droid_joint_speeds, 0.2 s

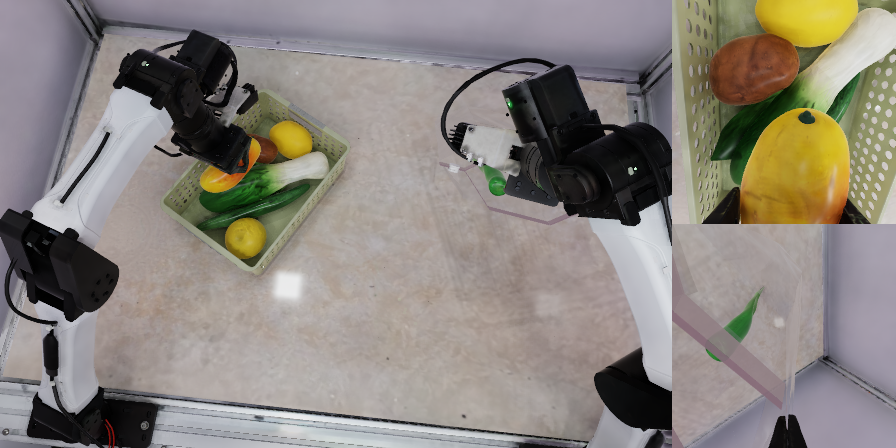R joints 33 118 144 -90 24 -52, 408 -216 298, 54 -12 -83, 82 -14 56, 1. L joints -19 130 130 -83 11 3, 428 221 138, 4 -21 -98, -39 -90 18, 54. Camera 71 20 920, 32 2 -95, 10 -100 1

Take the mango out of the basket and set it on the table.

[0.00, 0.00, 0.00, 0.00, 0.00, 0.00, 1.00, 0.24, 0.02, 0.05, -0.05, -0.18, 0.37, 0.48]
